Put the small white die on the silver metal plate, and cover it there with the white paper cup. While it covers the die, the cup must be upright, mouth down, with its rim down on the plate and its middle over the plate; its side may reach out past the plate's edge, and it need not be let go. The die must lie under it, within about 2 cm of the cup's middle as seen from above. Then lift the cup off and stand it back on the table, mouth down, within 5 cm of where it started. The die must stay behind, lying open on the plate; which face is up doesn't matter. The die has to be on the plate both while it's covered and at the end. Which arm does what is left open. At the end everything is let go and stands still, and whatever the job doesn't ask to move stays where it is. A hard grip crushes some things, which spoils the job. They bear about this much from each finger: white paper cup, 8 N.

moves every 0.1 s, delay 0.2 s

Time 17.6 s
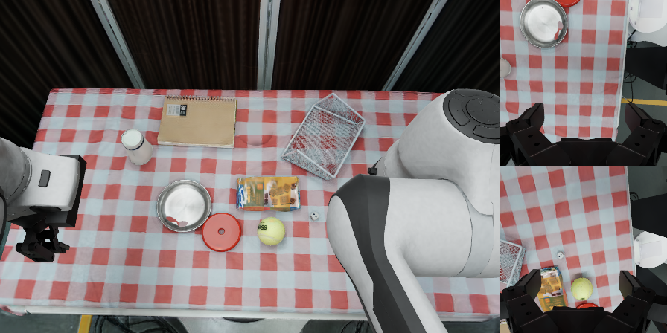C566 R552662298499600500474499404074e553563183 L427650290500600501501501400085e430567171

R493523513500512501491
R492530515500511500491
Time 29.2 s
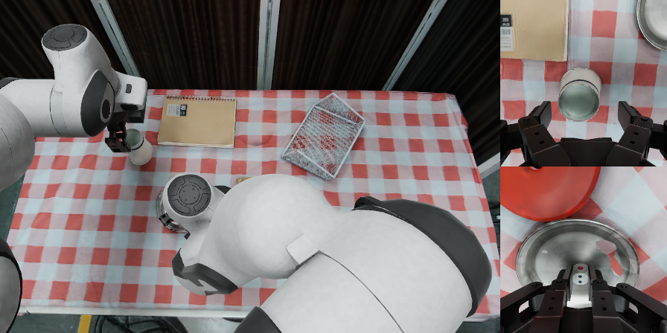C566 R460720318480595523424500435024e524579253 L428698356500600501501501400071e429574255

R500495500500500500507
R500489500e500493490
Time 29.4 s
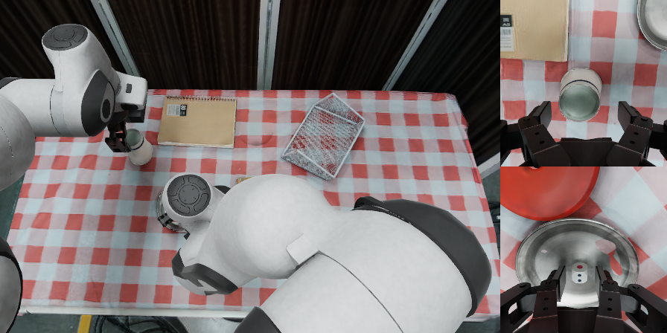C566 R460720318480595523424500435040e524579253 L428698356500600501501501400071e429574255

R502477499e507485483
R504469497
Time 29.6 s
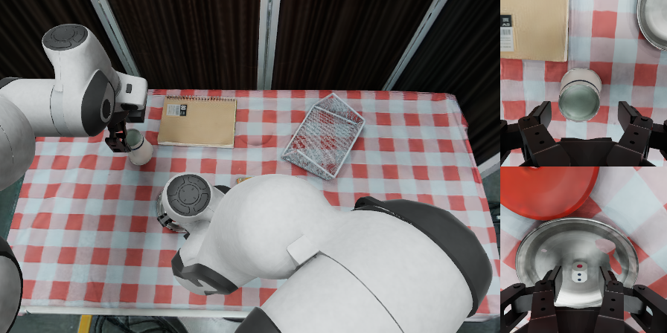C566 R460718319480595524424500435040e524578252 L428698356500600501501501400071e429574255

R516461496
R528459498
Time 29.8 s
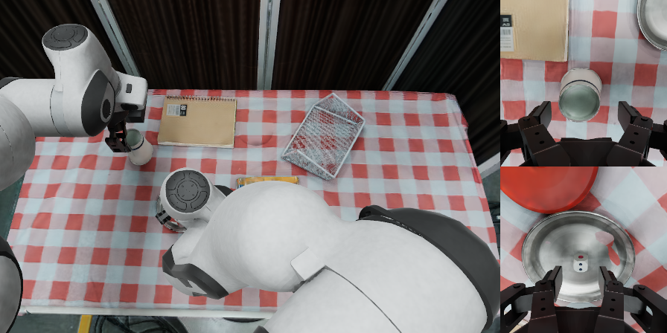C566 R461710318480595524424500435040e528573247 L428698356500600501501501400071e429574255

R540463495
R542468492
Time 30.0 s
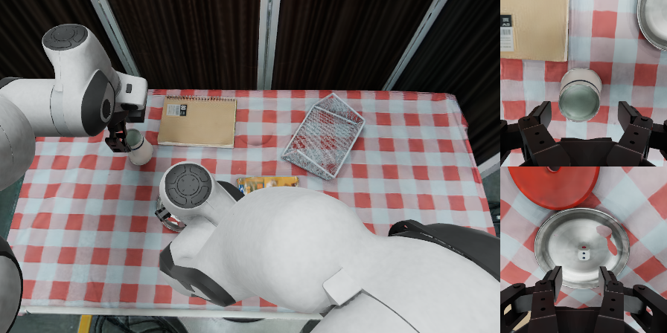C566 R468701318480595524424501435040e535568241 L428698356500600501501501400071e429574255

R543472492
R543471493
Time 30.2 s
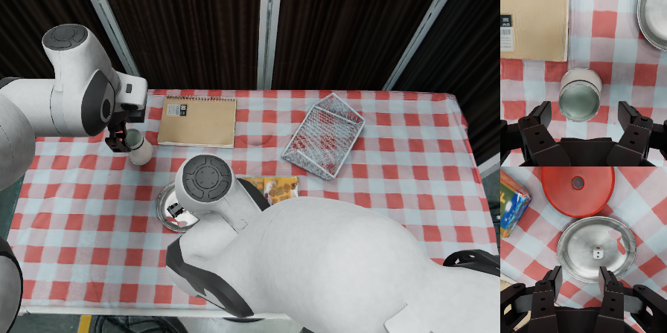C566 R477695317480595524424501435040e540564233 L428698356500600501501501400071e429574255

R542470493
R542470492
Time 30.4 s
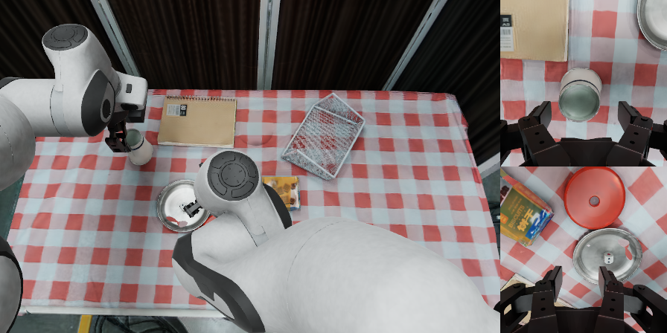C566 R486689316480595524424501435040e544561224 L428698356500600501501501400071e429574255

R543471493
R543471493
